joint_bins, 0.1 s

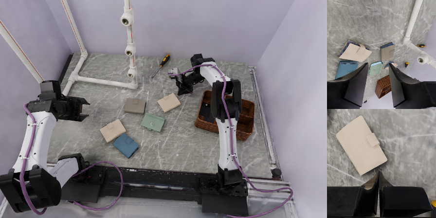R joints 14 138 114 -59 -43 -78, 451 -99 48, -7 68 -73, 99 10 0, 0. L joints 15 54 47 -52 8 -75, 240 307 169, 53 0 -85, 85 -4 53, 44. Camera -180 -46 910, 52 2 -85, 7 -100 2

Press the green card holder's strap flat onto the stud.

129 129 124 133 128 129 0 128 128 128 128 129 129 128
